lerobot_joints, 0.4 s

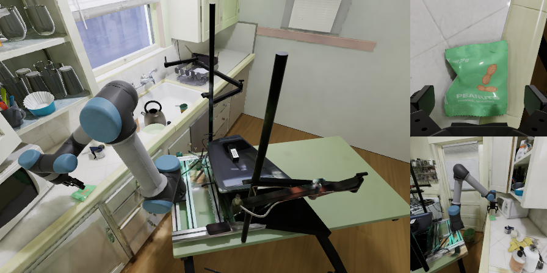R joints -196 -76 119 -127 -105 99, 466 -65 81, -17 -23 -96, -91 42 6, 85. Camera -62 674 954, -13 -75 -65, -99 17 0
{"j1.pos": -196.2, "j2.pos": -76.0, "j3.pos": 118.8, "j4.pos": -126.9, "j5.pos": -105.4, "j6.pos": 99.0, "grip.pos": 100}

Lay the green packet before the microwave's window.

{"j1.pos": -197.4, "j2.pos": -74.4, "j3.pos": 121.0, "j4.pos": -130.9, "j5.pos": -105.5, "j6.pos": 98.4, "grip.pos": 100}
